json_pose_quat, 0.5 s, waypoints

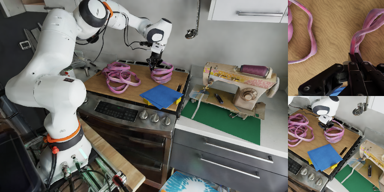R 701 130 161, -5 27 -96, 91 -38 -15, 5. Camera -78 -518 646, 59 56 -59, 68 -73 -2
{"arm": {"position": [0.701, 0.130, 0.161], "rotation": [0.126, -0.828, -0.543, -0.053], "gripper": 0.005}}

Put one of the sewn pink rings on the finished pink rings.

{"arm": {"position": [0.712, 0.134, 0.137], "rotation": [0.120, -0.852, -0.510, 0.006], "gripper": 0.000}}
